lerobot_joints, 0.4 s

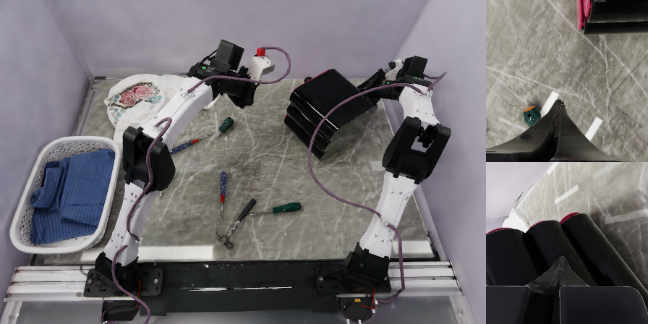R joints -21 142 126 -36 -46 32, 581 -384 115, 67 52 -53, -24 -53 -81, 0. L joints -31 139 139 -45 21 19, 499 -41 165, 39 -64 -66, -85 -52 0, 0. Camera -124 9 860, 50 -3 -86, -2 -100 2
{"right_j1.pos": -20.9, "right_j2.pos": 142.5, "right_j3.pos": 126.4, "right_j4.pos": -35.9, "right_j5.pos": -45.5, "right_j6.pos": 31.7, "right_grip.pos": 0, "left_j1.pos": -30.9, "left_j2.pos": 138.7, "left_j3.pos": 139.2, "left_j4.pos": -45.5, "left_j5.pos": 20.8, "left_j6.pos": 19.4, "left_grip.pos": 0}

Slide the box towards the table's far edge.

{"right_j1.pos": -15.9, "right_j2.pos": 137.8, "right_j3.pos": 122.0, "right_j4.pos": -36.9, "right_j5.pos": -50.5, "right_j6.pos": 27.5, "right_grip.pos": 0, "left_j1.pos": -30.9, "left_j2.pos": 138.7, "left_j3.pos": 139.2, "left_j4.pos": -45.5, "left_j5.pos": 20.8, "left_j6.pos": 19.4, "left_grip.pos": 0}
